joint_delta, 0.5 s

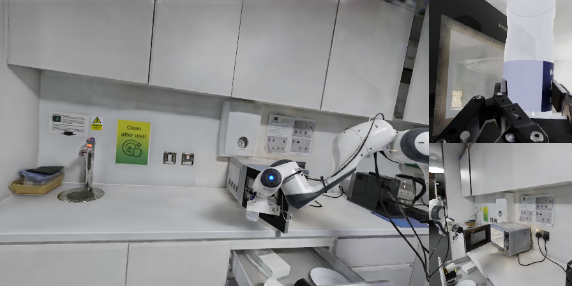R joints 7 17 35 -111 -81 111 121, 626 255 155, 70 -53 -48, 60 80 1, 52. Camera -114 973 488, 86 -51 -10, -50 -86 12

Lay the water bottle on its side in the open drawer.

R501486501488506494495460
